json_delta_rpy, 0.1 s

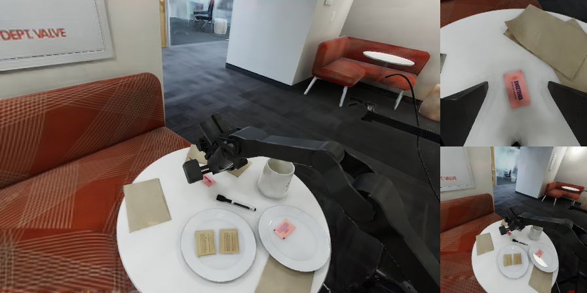R 620 -70 40, 52 -17 -84, -31 -95 0, 86. Camera 295 318 522, 48 -64 -60, -74 -66 11

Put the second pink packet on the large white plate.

{"arm": {"position": {"x": -0.2, "y": 0.3, "z": -1.4}, "rotation": {"roll": 0.1, "pitch": 0.3, "yaw": 0.1}, "grip": 0.99}}
